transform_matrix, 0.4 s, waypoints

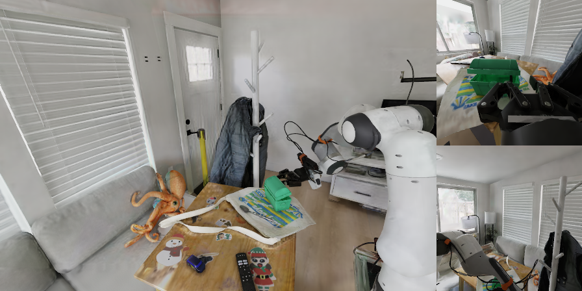R 452 -272 74, 74 66 -11, 67 -74 1, 50. Camera 251 590 619, 50 -78 -36, -85 -52 -6
matrix: 0.076 0.668 0.740 0.452 0.080 -0.744 0.663 -0.272 0.994 0.009 -0.110 0.074; gripper: 0.050

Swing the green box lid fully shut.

matrix: 0.315 0.667 0.676 0.417 0.236 -0.745 0.625 -0.288 0.920 -0.037 -0.391 0.113
